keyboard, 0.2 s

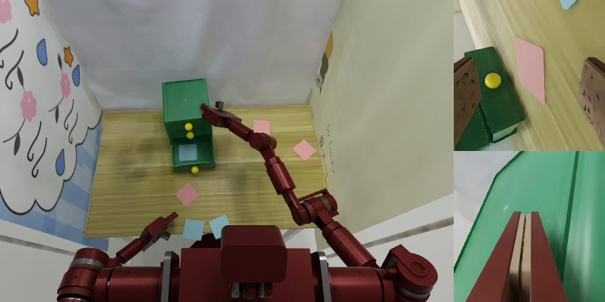R -74 1080 652, -68 31 66, 62 73 30, 0. L -198 1254 248, 60 48 64, -40 87 -28, 50. Camera 1313, 1 92 40, 100 -1 0

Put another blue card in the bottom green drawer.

L> d19 r1 s55 k2 e7 l2
